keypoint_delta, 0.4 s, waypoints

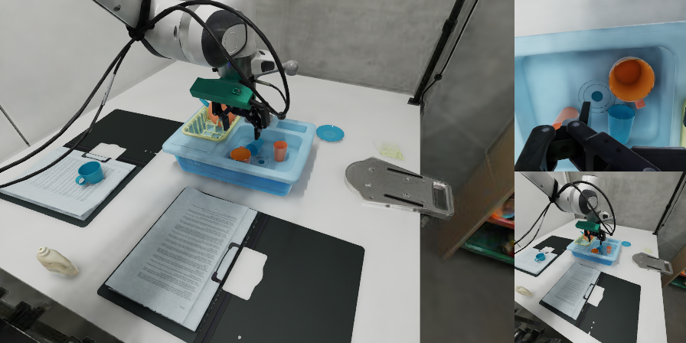R -41 411 578, 2 100 3, -90 0 43, 88. Camera 559, 0 69 73, 100 0 0

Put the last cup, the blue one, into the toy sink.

R360512527510501516490500490
